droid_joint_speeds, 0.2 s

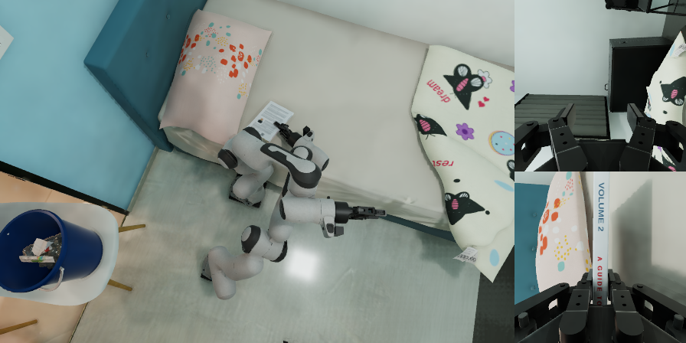R joints 32 37 56 -79 49 119 -49, 44 516 285, -84 48 -24, 21 -13 -97, 14. L joints -27 -29 0 -101 71 135 -18, 495 122 687, 97 25 0, 0 0 -100, 60. Camera 151 -154 1742, -9 27 -96, 95 31 0

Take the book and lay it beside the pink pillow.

[-0.01, -0.02, 0.00, -0.02, 0.01, 0.03, 0.00, 1.00, 0.00, 0.00, 0.00, 0.00, 0.00, 0.00, 0.00, 0.30]
